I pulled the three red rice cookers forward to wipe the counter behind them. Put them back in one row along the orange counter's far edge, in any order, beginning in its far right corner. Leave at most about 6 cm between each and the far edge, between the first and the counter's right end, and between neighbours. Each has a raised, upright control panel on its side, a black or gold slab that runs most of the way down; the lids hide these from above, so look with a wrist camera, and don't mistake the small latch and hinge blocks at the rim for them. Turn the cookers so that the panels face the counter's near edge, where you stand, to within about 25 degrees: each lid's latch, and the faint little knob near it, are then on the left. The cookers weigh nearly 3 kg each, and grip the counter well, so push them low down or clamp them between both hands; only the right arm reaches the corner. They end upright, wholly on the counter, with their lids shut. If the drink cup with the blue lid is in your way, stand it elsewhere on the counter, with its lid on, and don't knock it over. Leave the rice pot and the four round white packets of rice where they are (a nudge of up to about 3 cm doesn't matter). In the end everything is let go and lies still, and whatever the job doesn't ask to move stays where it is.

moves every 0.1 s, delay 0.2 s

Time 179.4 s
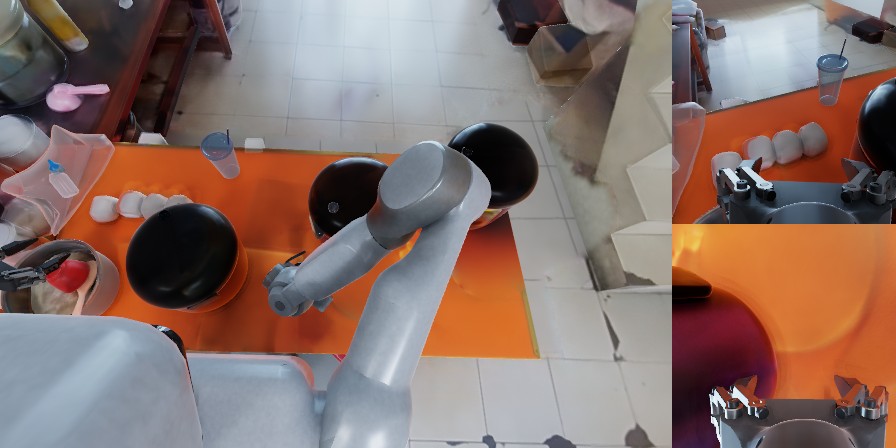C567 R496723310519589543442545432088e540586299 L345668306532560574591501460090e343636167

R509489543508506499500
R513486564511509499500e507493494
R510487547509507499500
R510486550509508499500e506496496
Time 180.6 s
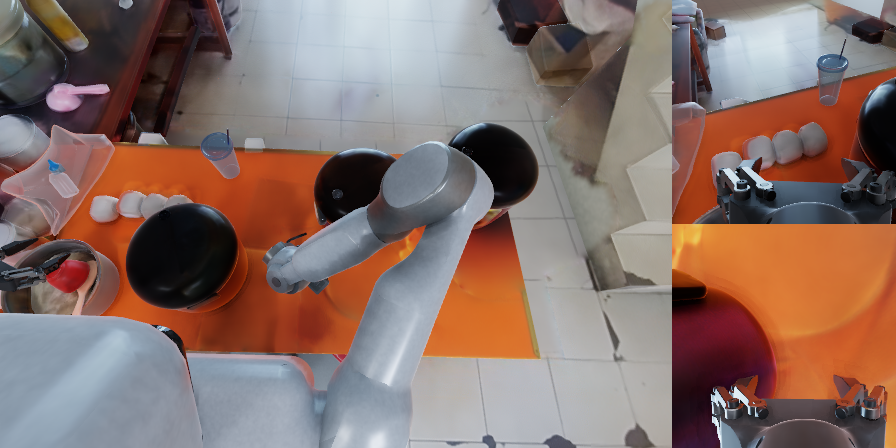C567 R497723323522588543433546441087e540586298 L345668306532560574591501460090e343636167

R508489527506504499500
R508489529506505499500
R509488531506505499500
R510488530506504499500
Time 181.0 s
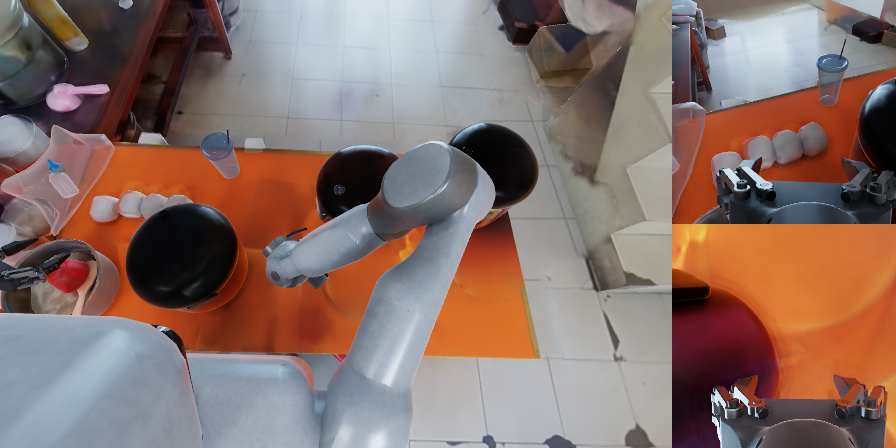C567 R498722326523587543432546443086e541586298 L345668306532560574591501460090e343636167

R510489529506504499500
R511489529506505499500
R511489529506505498500
R511488529506505498500
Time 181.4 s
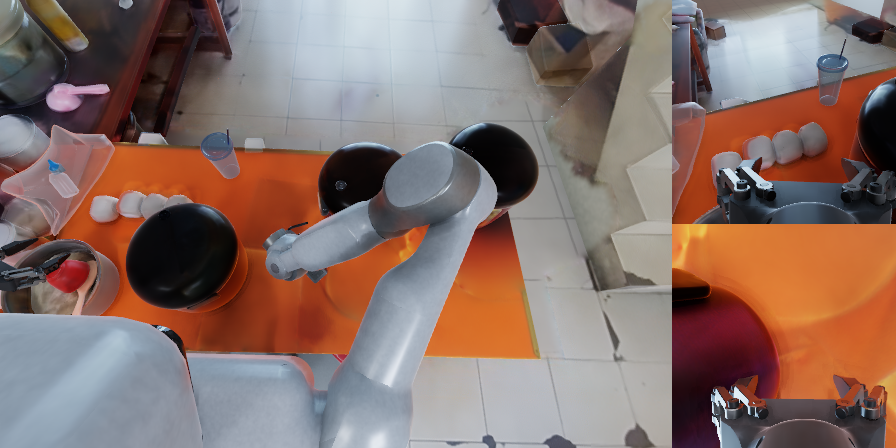C567 R498722330524587543429546446086e541585298 L345668306532560574591501460090e343636167

R511489528506504498500
R514488535507505498500e506500498
R512487533506505498500e506500497
R513488530506505498500
